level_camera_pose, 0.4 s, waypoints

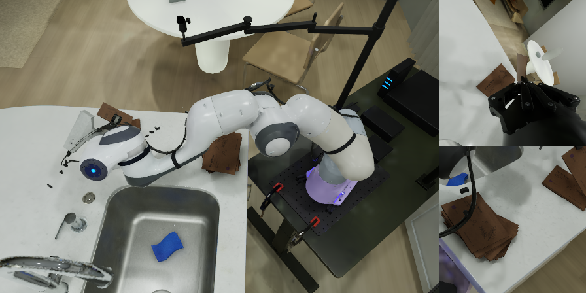R -372 873 664, -16 53 84, 54 -66 52, 2. Camera 1039, 0 84 55, 100 -1 0
R407718416484553584554434552002

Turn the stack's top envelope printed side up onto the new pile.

R406728415484550585516416552000
